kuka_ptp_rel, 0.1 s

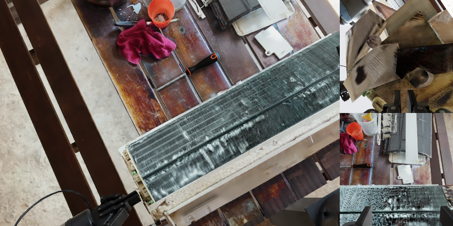R joints -74 -55 -111 -79 83 14, 374 -373 412, 46 -1 -89, -1 -100 1, 88. L joints -45 -114 -132 -118 42 311, 333 168 109, 3 -100 3, 61 -1 -79, 12. Camera 293 88 1109, 18 -10 -98, -49 -87 0

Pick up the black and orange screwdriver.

L: PTP_REL {A1 -0.84, A2 3.59, A3 0.74, A4 2.13, A5 1.48, A6 -3.39}
L: GRIP(12.9)
